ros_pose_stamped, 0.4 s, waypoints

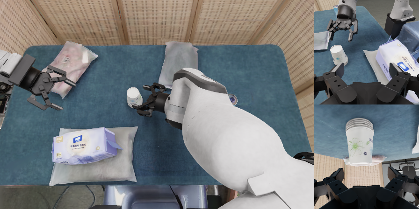R 536 76 125, 38 81 -46, -90 43 2, 85. L 480 315 235, -24 -78 -58, -96 29 0, 85. Camera 230 3 851, 35 0 -94, 3 -100 1
right_pose: {position: {x: 0.5360, y: 0.0763, z: 0.1253}, orientation: {x: -0.450, y: 0.725, z: 0.285, w: 0.437}}
right_gripper: {position: 0.0846}
left_pose: {position: {x: 0.4799, y: 0.3154, z: 0.2346}, orientation: {x: 0.529, y: -0.713, z: 0.274, w: 0.370}}
left_gripper: {position: 0.0849}

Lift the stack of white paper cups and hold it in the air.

right_pose: {position: {x: 0.5446, y: 0.0726, z: 0.1333}, orientation: {x: -0.443, y: 0.719, z: 0.280, w: 0.456}}
right_gripper: {position: 0.0848}
left_pose: {position: {x: 0.4801, y: 0.3151, z: 0.2349}, orientation: {x: 0.527, y: -0.713, z: 0.276, w: 0.371}}
left_gripper: {position: 0.0847}
